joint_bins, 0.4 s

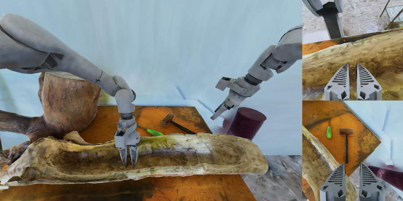R joints 83 -69 -156 -110 69 -53 31, 380 -343 206, 31 17 -94, 74 -66 12, 60. L joints -43 24 144 -91 -5 -52 -43, 193 122 41, -35 -3 -94, 13 99 -8, 29. Base. Camera -117 24 581, 87 -1 -50, -1 -100 1

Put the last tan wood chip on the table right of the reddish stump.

128 128 128 128 128 128 128 128 129 128 128 127 129 130 128 51 128 128 128
